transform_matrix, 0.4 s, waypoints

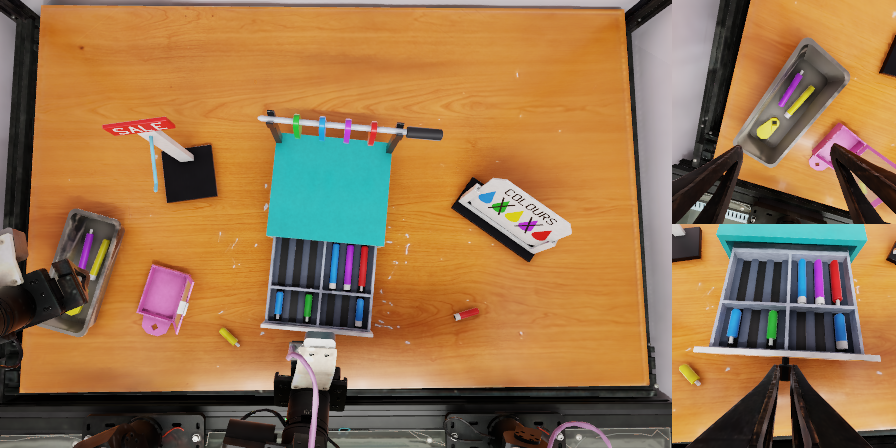R 160 17 80, 63 -6 -77, -8 -100 1, 10. L 252 410 114, 18 8 -98, 38 -92 0, 88. Camera 298 -3 755, 8 -2 -100, 0 -100 2
right matrix: 0.772 -0.081 0.630 0.160 -0.058 -0.997 -0.057 0.017 0.633 0.008 -0.774 0.080; gripper: 0.010
left matrix: 0.906 0.381 0.182 0.252 0.373 -0.925 0.075 0.410 0.197 0.000 -0.980 0.114; gripper: 0.088

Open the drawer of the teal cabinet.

right matrix: 0.809 -0.090 0.581 0.138 -0.067 -0.996 -0.062 0.019 0.585 0.011 -0.811 0.065; gripper: 0.032
left matrix: 0.907 0.380 0.181 0.251 0.372 -0.925 0.074 0.410 0.196 0.000 -0.981 0.114
